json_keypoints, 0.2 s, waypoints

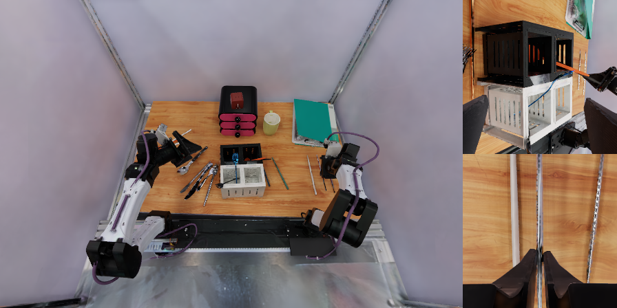R 240 -398 67, 54 2 -84, 2 -100 -1, 5. L 259 175 234, 69 -59 -43, 0 -58 81, 84. Camera -183 6 943, 52 2 -86, 0 -100 -2
{"right": {"points": [175.4, -399.8, 167.9, 239.7, -385.3, 66.8, 240.2, -410.6, 66.7]}, "left": {"points": [175.9, 245.1, 285.5, 258.8, 144.5, 276.5, 258.3, 204.9, 192.4]}}

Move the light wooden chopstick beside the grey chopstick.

{"right": {"points": [189.4, -437.4, 175.3, 257.7, -426.9, 76.7, 257.8, -446.9, 76.7]}, "left": {"points": [175.9, 245.2, 285.4, 258.8, 144.5, 276.6, 258.4, 204.9, 192.4]}}
